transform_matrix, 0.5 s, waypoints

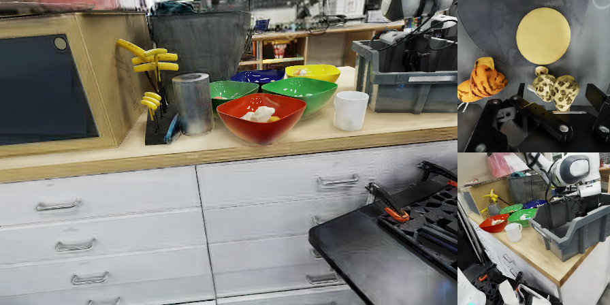R 468 -387 39, -7 -8 -99, 81 -59 -1, 88. Camera -103 572 305, 81 -33 -48, -42 -91 -7
matrix: 0.585 0.808 -0.070 0.468 0.804 -0.590 -0.082 -0.387 -0.108 -0.009 -0.994 0.039; gripper: 0.088

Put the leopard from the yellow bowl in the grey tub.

matrix: 0.588 0.806 -0.069 0.476 0.802 -0.592 -0.085 -0.377 -0.109 -0.006 -0.994 0.164
